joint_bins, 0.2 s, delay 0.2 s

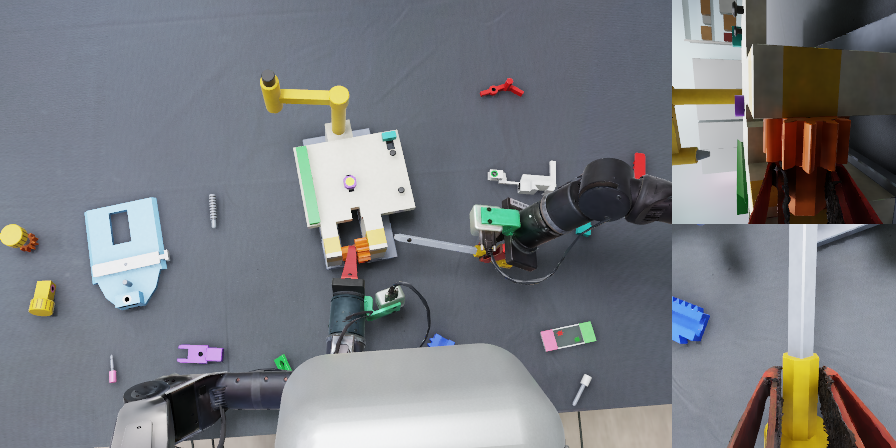R joints 23 122 -61 6 -59 -23, 347 -218 112, -11 50 -86, 96 -17 -22, 18. L joints 21 165 -65 139 87 5, 374 2 65, 95 -17 -24, -25 -2 -97, 22. Camera 169 47 1035, 26 -3 -97, -10 -99 0

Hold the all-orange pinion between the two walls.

128 128 128 128 128 128 0 127 128 127 128 128 127 48
